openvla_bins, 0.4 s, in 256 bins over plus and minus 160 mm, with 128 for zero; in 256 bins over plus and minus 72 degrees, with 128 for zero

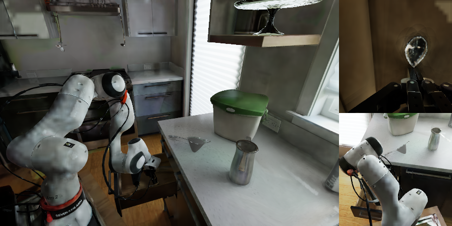R -75 435 1013, 31 85 42, -33 -32 89, 4. Camera 546, -1 -90 -44

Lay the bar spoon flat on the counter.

95 120 120 128 130 129 0
